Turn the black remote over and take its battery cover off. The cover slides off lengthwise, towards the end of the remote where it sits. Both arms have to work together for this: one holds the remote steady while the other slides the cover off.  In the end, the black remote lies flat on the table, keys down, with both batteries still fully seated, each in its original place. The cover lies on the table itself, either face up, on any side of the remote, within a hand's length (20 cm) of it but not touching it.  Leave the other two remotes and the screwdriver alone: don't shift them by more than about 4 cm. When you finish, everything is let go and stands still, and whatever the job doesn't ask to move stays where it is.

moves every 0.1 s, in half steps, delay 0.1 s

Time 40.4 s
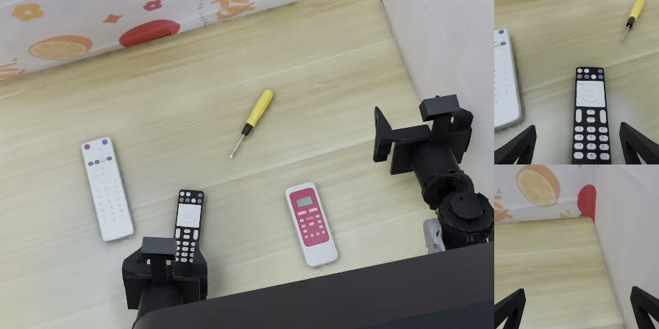C573 R561712338485538591599501516089e583698181 L474731289505558581600500494071e470685137

L507510497500502500500e482500500
L509512496e478500500
L507512497
L500506500
hold
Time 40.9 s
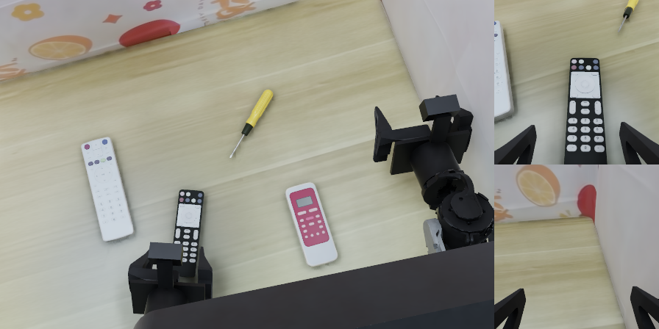C573 R561712338485538591599501516089e583698181 L475733288505559581600500493071e468684137

L499498504
L499498504
L499498506
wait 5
L505514503498502500486
L511526506498502500486
L513530507500502500492
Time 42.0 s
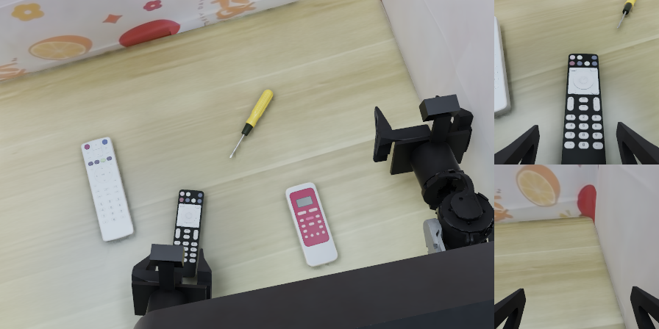C573 R561712338485538591599501516089e583698181 L476737287506560580600500493056e468685137

L506520509502502500500
L502514511500502500500e481510513
L500512512500502502500e479510514
L500510510
L496512507
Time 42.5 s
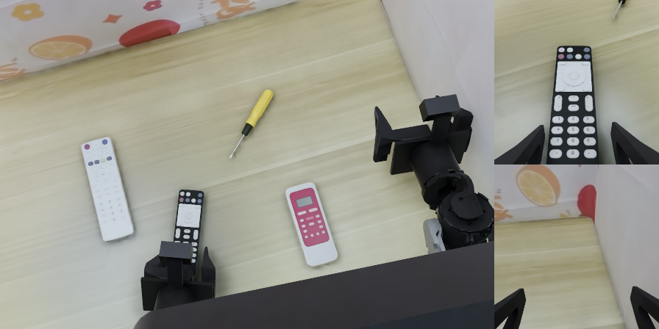C573 R561712338485538591599501516089e583698181 L478741290507559580600500491056e466686139

L499514506
L499512504
L499504504500502500460
L499500504500502500460
L500500502500502500460
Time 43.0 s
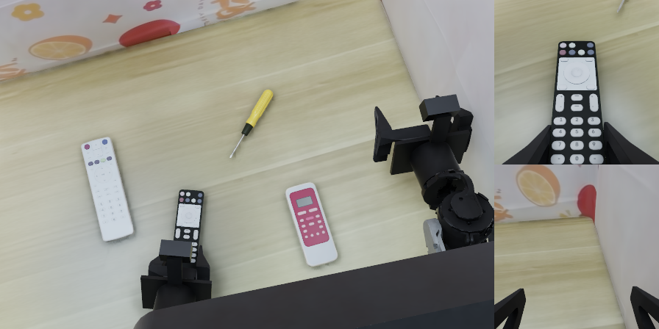C573 R561712338485538591599501516089e583698181 L477743290508559580600500490038e465687140

L498498502500500500462
L500498502500500500462
L500498502500500500462
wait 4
R478498498493496513500 L500484500
R456498495487492526500 L500466500
R438492496485490534500 L502448502503498484490
